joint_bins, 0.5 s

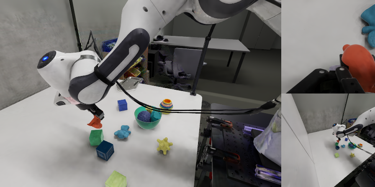R joints 4 56 13 -76 -39 115 -38, 694 67 146, -5 -43 -90, -95 29 -8, 30. Camera 318 479 571, 33 -80 -50, -93 -38 0

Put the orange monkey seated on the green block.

168 149 105 152 92 97 123 0
